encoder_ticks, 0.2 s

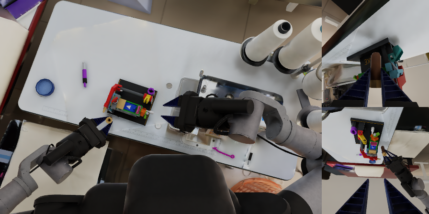R joints -37 -62 32 -136 -76 58 77, 292 -15 288, 17 65 -74, -98 19 -5, 33. L joints 11 66 -35 -115 36 8 -76, 289 205 79, 56 -47 -68, 76 61 20, 22. Camera 145 -1 1159, 18 0 -98, 0 -100 0
1627,1345,2411,497,1185,2709,2925,33,2172,2795,1650,737,2460,2138,1180,22

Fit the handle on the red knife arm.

1597,1351,2424,512,1169,2722,2859,33,2182,2792,1654,720,2423,2124,1216,0
